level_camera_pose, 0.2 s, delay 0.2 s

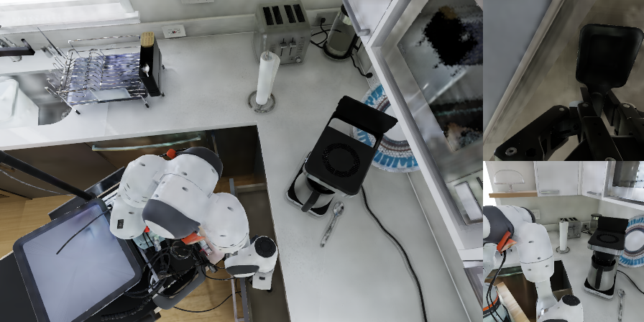R 83 1126 -44, 2 96 -29, 79 16 59, 19. Camera 1008, 0 92 40, 100 0 0
R521781239502596471579516559019

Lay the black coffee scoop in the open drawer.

R522785237502595469579518559000
